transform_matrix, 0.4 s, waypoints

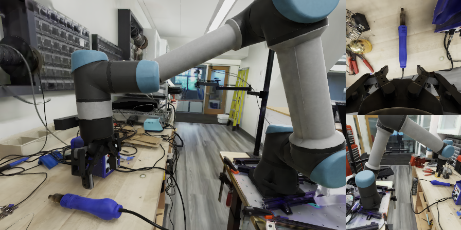R 581 214 129, -8 2 -100, -22 -98 0, 85. Camera 394 575 375, 4 -98 -20, -100 -5 6
matrix: 0.972 -0.219 -0.081 0.581 -0.218 -0.976 0.023 0.214 -0.084 -0.005 -0.996 0.129; gripper: 0.085

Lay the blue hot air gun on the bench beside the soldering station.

done
